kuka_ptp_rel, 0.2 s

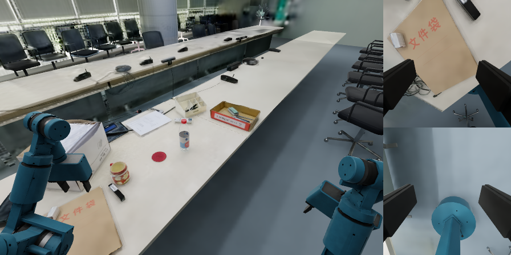R joints 133 -107 92 116 -27 -143 -152, 379 -423 204, 24 0 -97, -68 -72 -17, 72. L joints -125 -88 106 -109 -15 140 -25, 476 422 226, 3 1 -100, 2 -100 -1, 72. Torso joints 288. Base. Camera 58 1 797, 82 0 -58, 0 -100 0

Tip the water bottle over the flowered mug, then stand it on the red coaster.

SET_base({forward 8.2, left -3.9, turn_left 0.00})
